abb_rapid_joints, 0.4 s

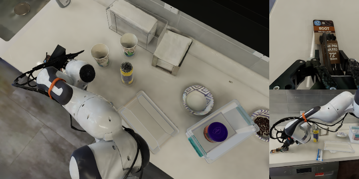R joints 20 61 34 -82 31 174 91, 595 616 25, 20 71 -67, 98 -13 14, 40. Camera 298 95 959, 31 11 -94, 35 -94 1
MoveAbsJ [20.0,61.0,33.8,-81.6,31.2,174.3,91.1], vmax, fine, tool0;
g_MoveTo 40.1;

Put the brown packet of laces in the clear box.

MoveAbsJ [12.6,55.7,39.7,-96.1,33.3,181.3,86.6], vmax, fine, tool0;
g_MoveTo 0.9;
